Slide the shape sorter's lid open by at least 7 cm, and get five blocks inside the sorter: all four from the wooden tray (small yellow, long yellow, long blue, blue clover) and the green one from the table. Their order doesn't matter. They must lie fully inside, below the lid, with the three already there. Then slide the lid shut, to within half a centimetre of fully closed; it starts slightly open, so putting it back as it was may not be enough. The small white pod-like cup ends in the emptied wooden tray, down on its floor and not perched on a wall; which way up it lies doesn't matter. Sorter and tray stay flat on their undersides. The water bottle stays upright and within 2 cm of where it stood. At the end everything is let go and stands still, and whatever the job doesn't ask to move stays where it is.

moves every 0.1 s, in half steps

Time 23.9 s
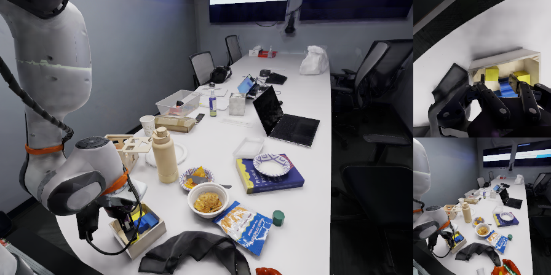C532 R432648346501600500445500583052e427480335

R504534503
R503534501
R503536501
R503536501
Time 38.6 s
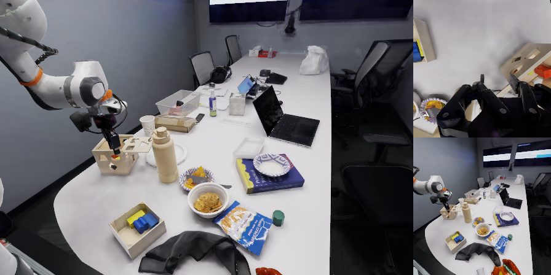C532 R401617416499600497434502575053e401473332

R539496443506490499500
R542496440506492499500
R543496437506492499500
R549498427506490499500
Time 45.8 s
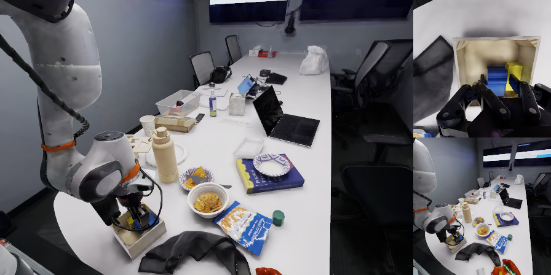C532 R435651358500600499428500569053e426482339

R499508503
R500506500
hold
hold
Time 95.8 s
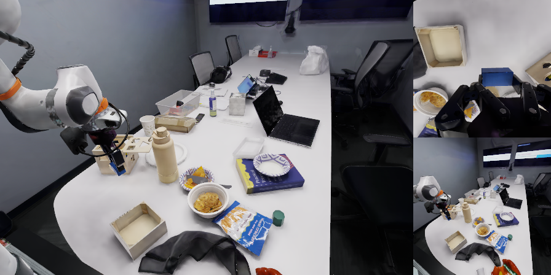C532 R414613390505600505431500572060e405462311

R449494578498502496490
R448494581500502496490
R443494589
R450494575
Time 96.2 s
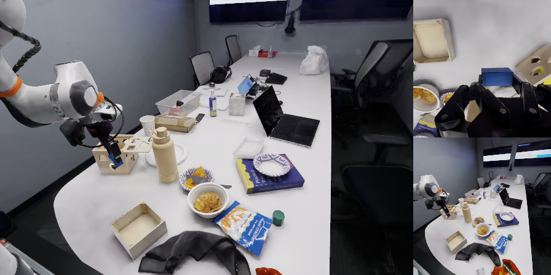C532 R408612401507600507432500573060e404464316

R446496577498500496490
R446494581500502496490
R440494588502502495490
R447494574
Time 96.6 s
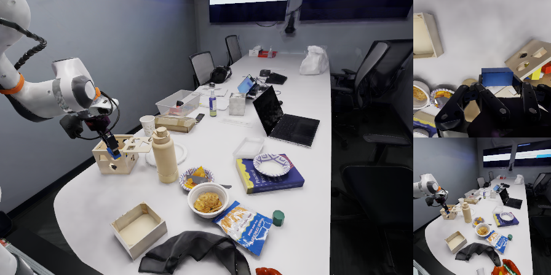C532 R403611412509599509432499574060e402467322

R446494577500500496490
R445494580500500496490
R440492588500502496490
R445494575
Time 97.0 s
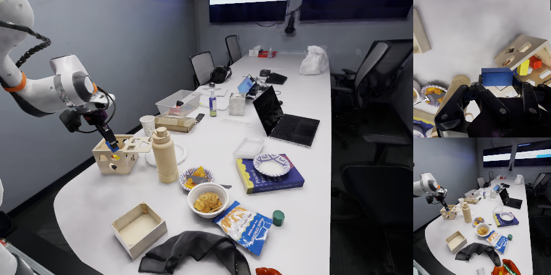C532 R397610422511599511433499574060e400470328

R442496579500500496490
R441498581500500496490
R436496588501500493490
R444498573
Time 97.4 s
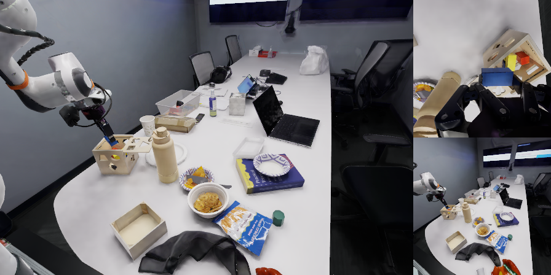C532 R391610433513598513433499574060e398474334

R446512577500502496490
R451528579500502496490
R453540587502502495490
R460536570
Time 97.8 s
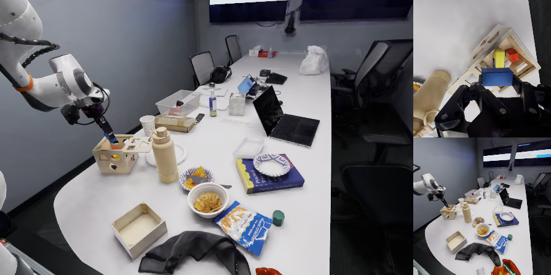C532 R386613443514598515434498575060e395480340

R469554559
R479564548
R484568541
R485564538
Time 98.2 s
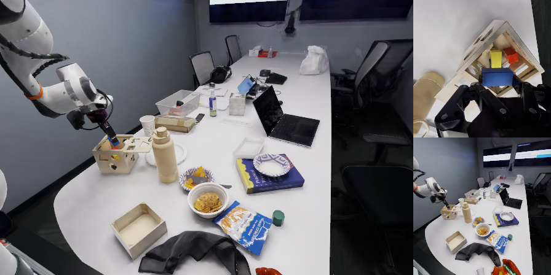C532 R386622448515598513434500576060e394487347

R483556535
R483544530
R482534527
R482526522
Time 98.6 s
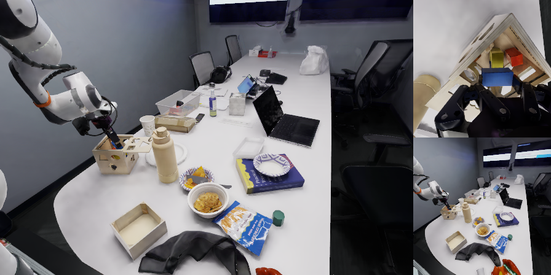C532 R387630450516598513435501576060e393492352

R480516518
R479514517
R479514517
R481514516
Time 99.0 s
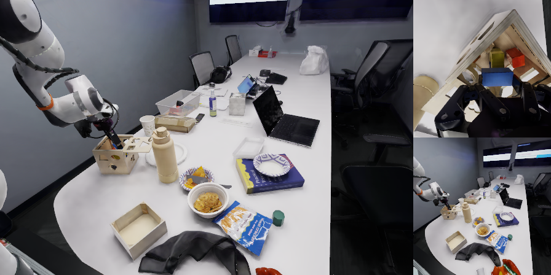C532 R387632451516598513435501576060e393495353

R481516516
R481514516
R479508517
R478502515
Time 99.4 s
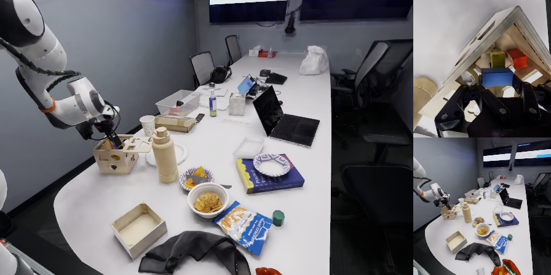C532 R388635451516598513435501576060e393496354

R478498515
R477496513
R479496512
R480498510
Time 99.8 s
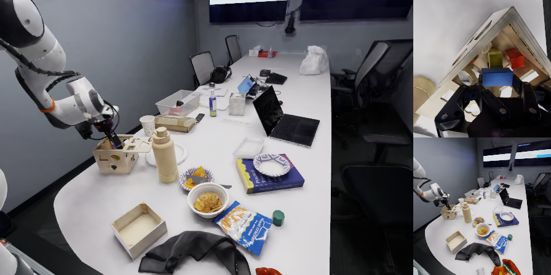C532 R386634452516598514434500575060e392497354

R487500506
R493502503
hold
hold
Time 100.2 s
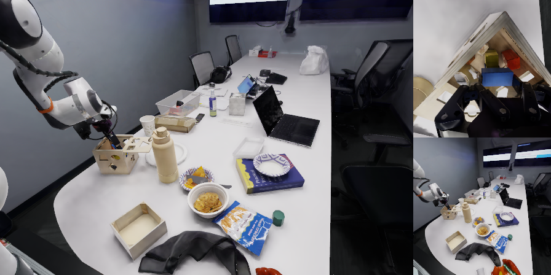C532 R385634453516598514434500575060e391497355

hold
hold
hold
hold
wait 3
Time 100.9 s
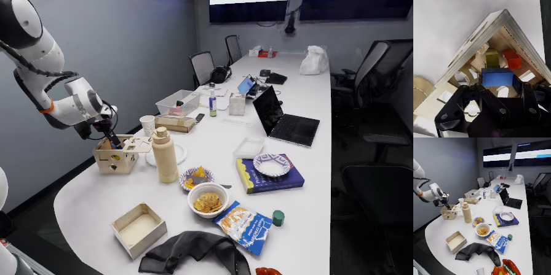C532 R385635453516598514434500575059e391497355

R503498501503500496490
R504498505505500493490
R507498505506500490490
R507500505506500490490
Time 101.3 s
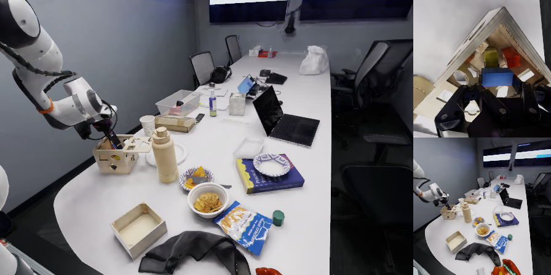C532 R385634454517597516435500576059e390497355

R506500504505500491490
R507502501504498494490
R509500500504498494490
R509500500504498494490
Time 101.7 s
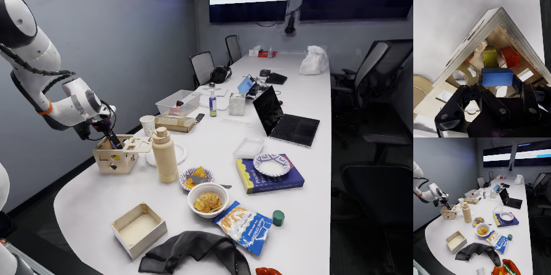C532 R385634454519597517435500576059e388497354

R509500500502498495490
R505502497
R503502496
hold
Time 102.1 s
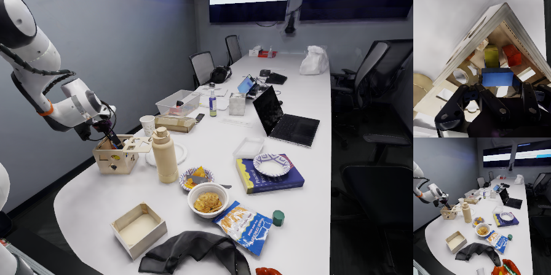C532 R386634454521596518434500575059e388498354

hold
hold
hold
hold
R500498500500500500514
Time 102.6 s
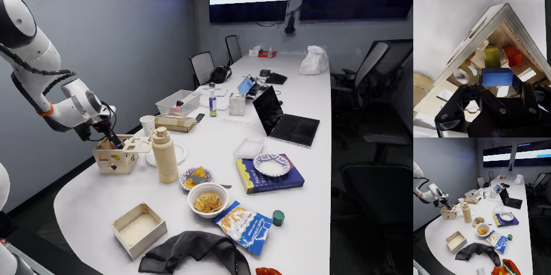C532 R386635454521596518434500575059e388498354

hold
hold
hold
R499498498500500500491
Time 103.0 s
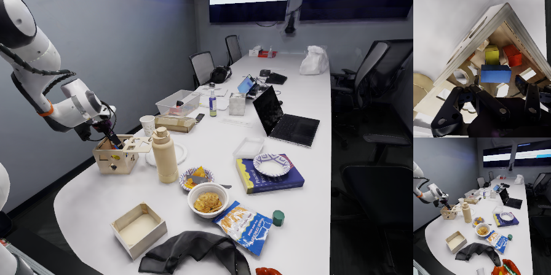C532 R386634454521596518434500575072e388498354

R499498498500500500490
R499498498500500500492
hold
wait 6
R494470487497500499500
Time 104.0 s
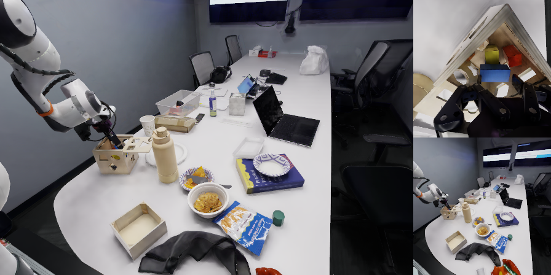C532 R386634454521596518434500575063e388497354

R488444475496500500500
R489406454
R495376434493500499500
R515394415491498500500
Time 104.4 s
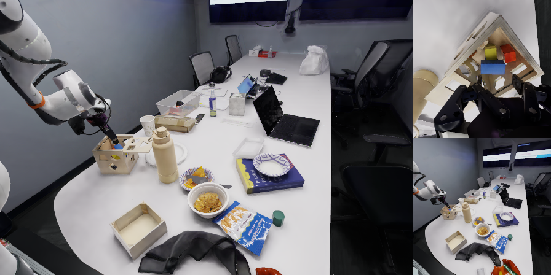C532 R385623451521596518434500575063e389489349

R535424401492496502500
R548456393490494503500
R543482415490492503500
R547492422493490503500
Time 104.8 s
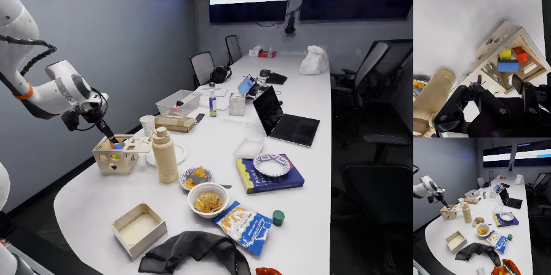C532 R390616438520597515435502576063e392479339

R549498427495488503500
R556500422496488502500
R546498438497490504500
R548494437497490504500
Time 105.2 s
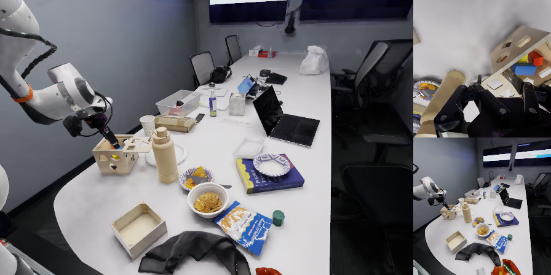C532 R397617428519597514433503574063e395475334

R549492436497488504500
R557492428497488504500
R547492442499488503500
R551492440499488503500
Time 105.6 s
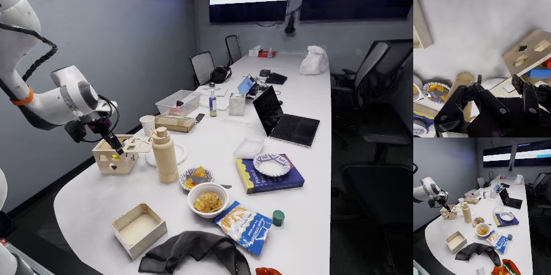C532 R404617418517598513431502573063e399471330

R553492439498488501500
R560494431498488501500
R550492447498490501500
R555492447499490503500
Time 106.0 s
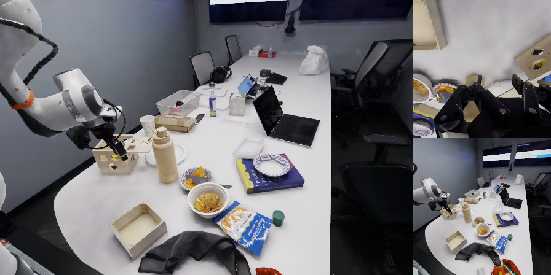C532 R411618408516598512430503571063e402468325

R560490449499488503500
R570492442499488503500
R561492455499488503500
R565492455499488503500
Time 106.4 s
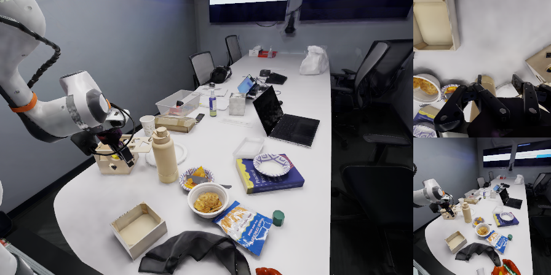C532 R419618399514598511428503569063e405466321

R569492458498488501500
R578492454499488503500
R565492464499490503500
R570492466499490503500
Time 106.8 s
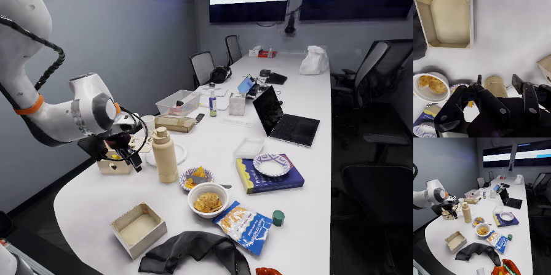C532 R429619392513599511425503566063e409465318

R575492466499490503500
R585494464499490503500
R571494473499492503500
R575494475499492503500
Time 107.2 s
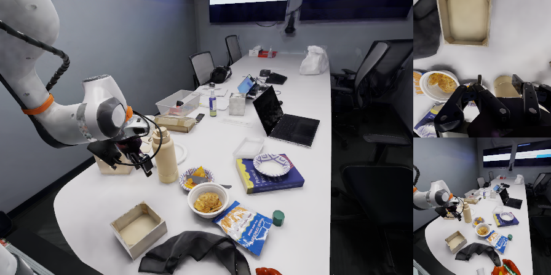C532 R439619386512599509424503564063e412465315

R578494478499490503500
R587494478499490503500
R573494485501490502500
R576496488501490502500
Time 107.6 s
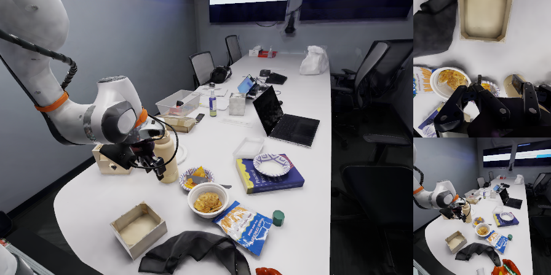C532 R450619381511599509422503563063e415465314

R580498491499490503500
R591500490499490503500
R578500496499492503500
R584502500497490504500
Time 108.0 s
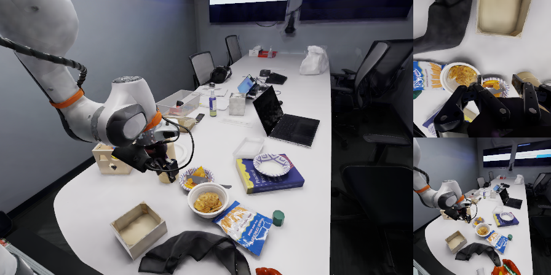C532 R461618377510599509421502561063e418465313

R587506501495490504500
R598510500495490504500
R583510502496492506500
R586512503496490506500
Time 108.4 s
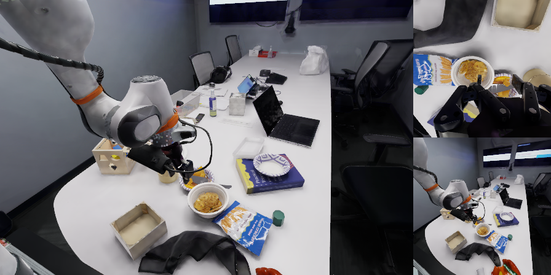C532 R473618374510599509419503559063e422466313

R588512502495490507500
R597512502495490507500
R580512506496492506500
R585512506497492508500
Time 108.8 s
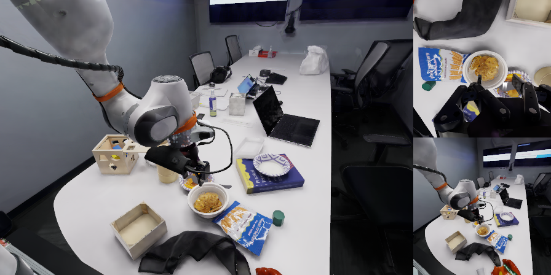C532 R484618372509599507418503557063e427468314

R587514505497490508500
R597512502497490508500
R582512505497490508500
R584512504497490508500
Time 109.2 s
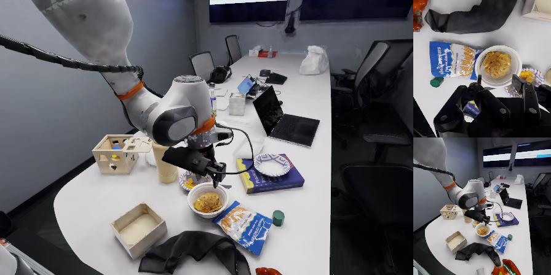C532 R496619369508600505416504554063e432470315

R587514505498490510500
R596514505498490510500
R581514508500492509500
R586514508500492509500
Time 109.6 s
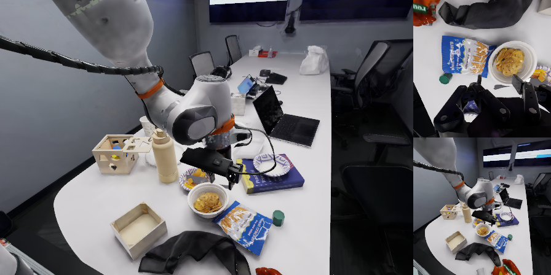C532 R507619367507600504415504552063e437473316

R588516507500490509500
R598514506500490509500
R581514508500492509500
R588516507500492509500
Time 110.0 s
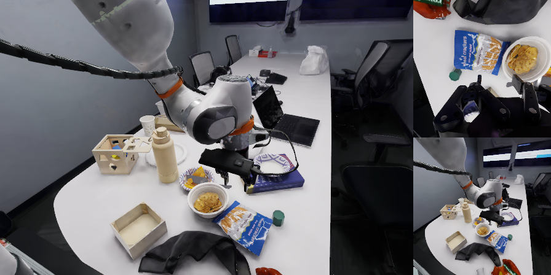C532 R519620365506600502414504550063e443476316

R589516506500490509500
R601516503500490509500
R585516506502490508500
R589520501502492508500
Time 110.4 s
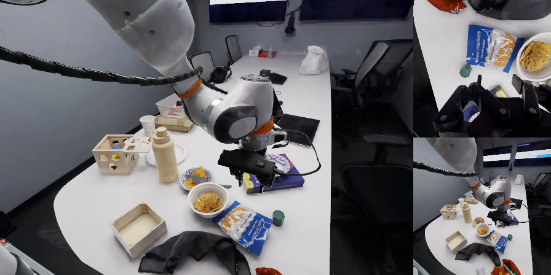C532 R530620363505600501412504548063e448481317

R592524502500490509500
R600526501500490509500
R587524505502490508500
R581540503502492508500
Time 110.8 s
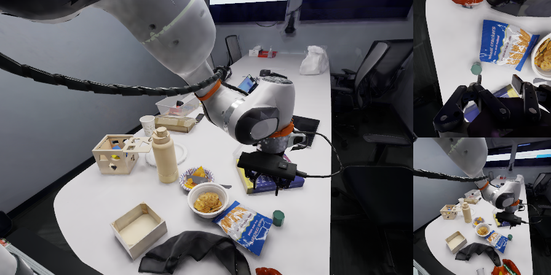C532 R541621361504600499411504546063e454486318

R571552506502492508500
R565556506502492508500
R562556508502492508500
R554548507503492507500
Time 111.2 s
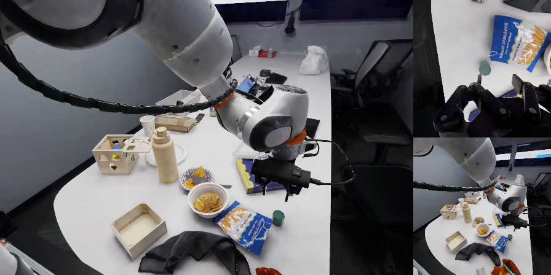C532 R549627360503600498411503545063e460493319

R542544509503492507500
R531538509503494507500
R521534512503494507500
R518532514505494506500
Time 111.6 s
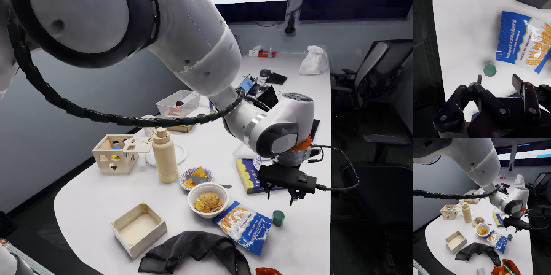C532 R552632359502600498410503544063e463498319

R515530513505494506500
R515530513505496506500
R516530510504496505500
R514524511504496505500
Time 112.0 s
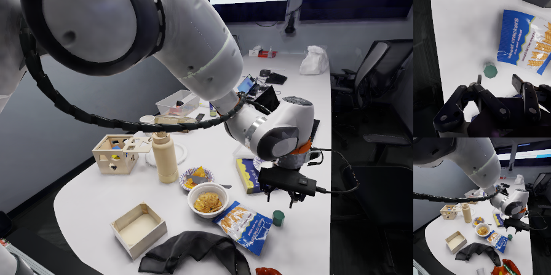C532 R552634359502600497410503544063e464500320

R514520511504496505500
R514514511506496504500
R514512511506496504500
R514512511506496504500
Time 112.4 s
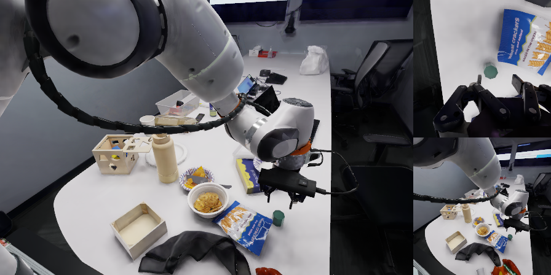C532 R552635359502600497410503543063e464500320

R514512511506496504500
R510512511504498505500
R504510509504498505500
R502506508
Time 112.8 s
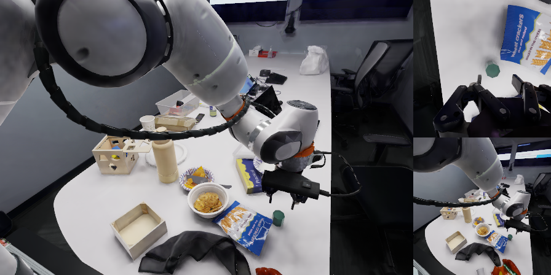C532 R554637360501600499409501542063e466502320

R498500505
R497498504
R496496500
R497496499
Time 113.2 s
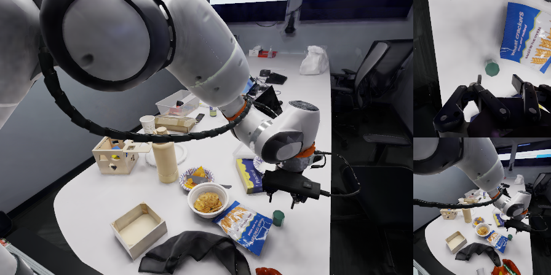C532 R554637361500600500409500542063e466503320

R496498497
R496498497
R496496497
R496498497
R496498497
R496498497
R499502498500510500500
R499508498500520500500
R502516499500536500500
R504522498497548499500
